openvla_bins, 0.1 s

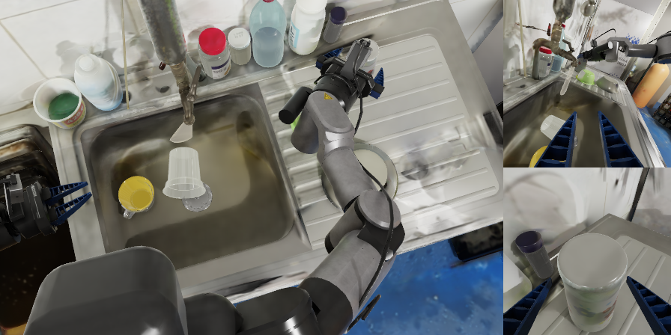R 251 -245 1288, 45 -58 68, 86 49 -15, 99. L -347 49 1145, 89 -44 15, 43 68 -59, 27. Camera 1433, 0 -28 -96

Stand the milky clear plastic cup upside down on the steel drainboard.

124 134 122 128 128 128 252 128 128 128 128 128 128 71
